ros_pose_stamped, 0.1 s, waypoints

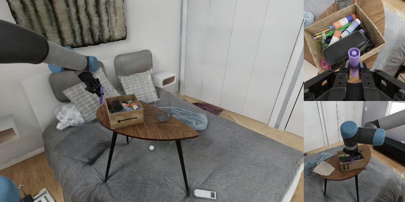R 660 211 184, 20 -49 -85, -97 -24 -9, 16. Camera -75 -454 586, 82 37 -44, 40 -92 -1
pose: {position: {x: 0.6605, y: 0.2109, z: 0.1844}, orientation: {x: 0.749, y: -0.603, z: 0.240, w: 0.136}}
gripper: {position: 0.0164}

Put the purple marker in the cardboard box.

pose: {position: {x: 0.6702, y: 0.1892, z: 0.2087}, orientation: {x: 0.726, y: -0.668, z: 0.158, w: 0.047}}
gripper: {position: 0.0003}
